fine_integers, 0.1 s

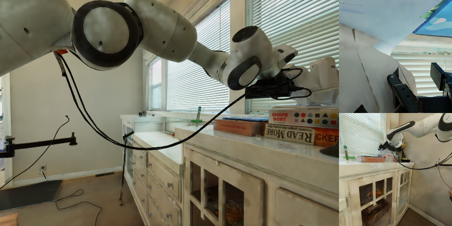R 952 -214 161, 88 -2 -47, 1 100 -1, 50. Camera 187 -447 114, 62 78 -3, 78 -62 -1
95171,-21437,16060,110,20643,-158,5020

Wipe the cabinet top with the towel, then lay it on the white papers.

93950,-21447,19539,112,20676,-181,4998
